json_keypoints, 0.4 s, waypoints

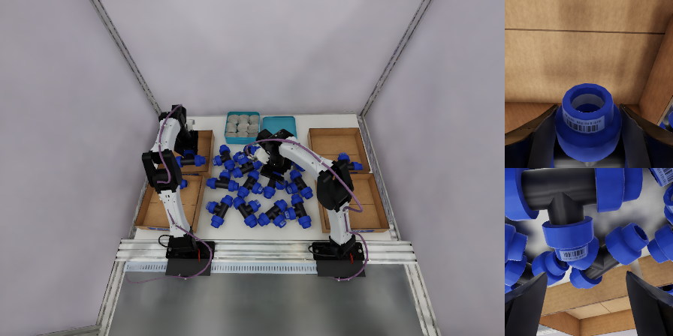R 299 -95 110, 3 -3 -100, 91 -41 5, 76. L 431 347 92, 14 1 -99, 6 -100 -1, 55. Camera -159 -4 981, 49 5 -87, 1 -100 -5
{"right": {"points": [294.7, -90.8, 230.0, 255.1, -75.3, 107.9, 342.6, -114.5, 112.3]}, "left": {"points": [413.9, 345.7, 210.4, 432.9, 310.2, 91.4, 428.6, 384.8, 91.8]}}

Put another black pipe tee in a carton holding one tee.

{"right": {"points": [289.8, -76.9, 228.8, 244.6, -65.2, 108.3, 334.0, -99.1, 109.4]}, "left": {"points": [415.4, 356.8, 215.7, 435.5, 340.1, 97.3, 434.5, 374.0, 97.2]}}
